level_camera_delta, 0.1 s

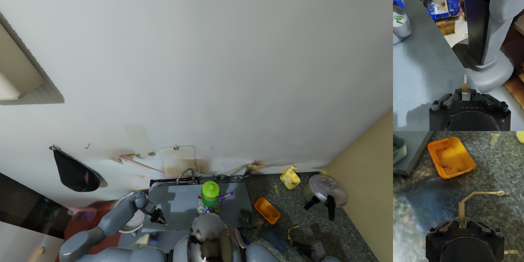R 645 1264 171, -12 87 48, 97 -1 25, 14. L -241 1237 285, 44 87 -24, -46 -1 -89, 16. Camera 1313, 0 72 70, 100 1 0

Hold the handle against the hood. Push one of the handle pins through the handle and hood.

R455464516497487504486 L534464527502494499485
